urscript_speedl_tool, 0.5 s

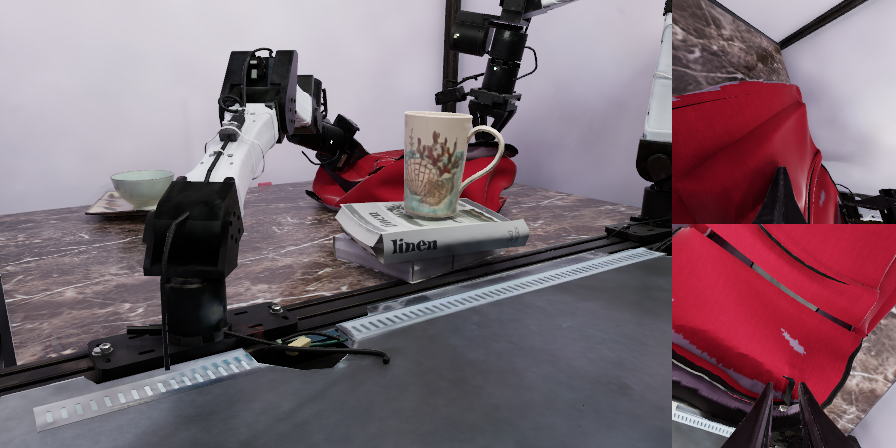R 274 127 1106, -16 98 11, 55 0 83, 27. L 59 170 1241, 70 33 63, 49 -87 -9, 0. Camera 269, 0 25 97, 100 1 0

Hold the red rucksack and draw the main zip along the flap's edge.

speedl(in_tool([-0.001, 0.000, 0.000, 0.01, 0.00, 0.00]), a=5) # right
rq_move(193) # right
speedl(in_tool([0.000, 0.000, 0.000, 0.00, 0.00, 0.00]), a=5) # left
rq_move(255) # left
